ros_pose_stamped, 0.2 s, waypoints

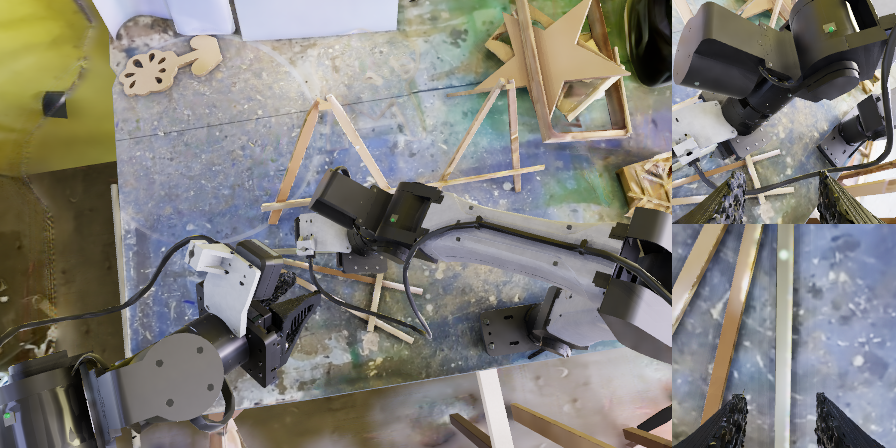R 168 -17 51, 3 29 -96, 99 -12 0, 35. L 90 49 303, 38 -75 -55, -64 -64 43, 37. Camera 52 16 820, 20 -3 -98, -15 -99 0
right_pose: {position: {x: 0.1678, y: -0.0171, z: 0.0511}, orientation: {x: -0.741, y: -0.655, z: -0.111, w: 0.099}}
right_gripper: {position: 0.0349}
left_pose: {position: {x: 0.0904, y: 0.0491, z: 0.3025}, orientation: {x: 0.845, y: -0.243, z: 0.326, w: 0.347}}
left_gripper: {position: 0.0375}

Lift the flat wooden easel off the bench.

right_pose: {position: {x: 0.1697, y: -0.0138, z: 0.0474}, orientation: {x: -0.740, y: -0.654, z: -0.119, w: 0.103}}
right_gripper: {position: 0.0343}
left_pose: {position: {x: 0.0904, y: 0.0488, z: 0.3028}, orientation: {x: 0.845, y: -0.243, z: 0.326, w: 0.347}}
left_gripper: {position: 0.0378}
